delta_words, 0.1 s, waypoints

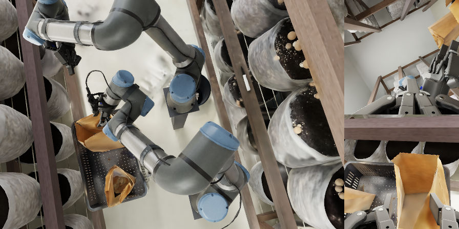R -347 1110 177, -54 73 -42, -44 18 88, 52. L -425 967 360, 24 6 -97, 42 89 16, 0. Camera 2192, 0 98 18, 100 0 0

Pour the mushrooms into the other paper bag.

R right 1 up 19 away 13 tipaway 1 open 1 L right 0 ccw 1
